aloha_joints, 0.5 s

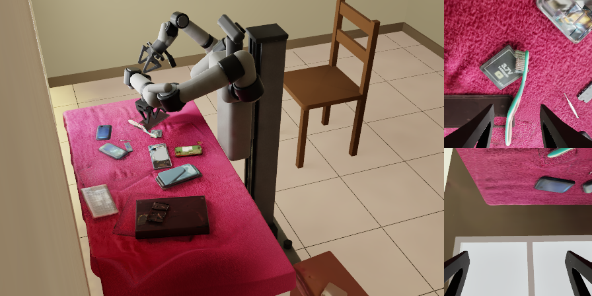R joints 48 57 113 -137 -53 -89 -15, 300 -381 224, 71 0 -71, 0 100 1, 89. L joints -69 -8 -74 -81 -35 -65 -77, 325 -184 86, 1 1 -100, 82 57 2, 43. Torso joints 507. Base. Camera 678 1724 1330, -27 -76 -59, -94 33 0
[-1.203, -0.133, -1.285, -1.409, -0.605, -1.135, -1.337, 0.47, 0.831, 0.989, 1.972, -2.396, -0.934, -1.556, -0.255, 0.99, 0.507, 0.000, 0.000, 0.000]

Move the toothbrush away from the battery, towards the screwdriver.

[-0.992, -0.522, -1.084, -0.941, -1.122, -1.554, -1.148, 0.48, 0.831, 0.989, 1.972, -2.396, -0.934, -1.556, -0.255, 0.99, 0.507, 0.000, 0.000, 0.000]
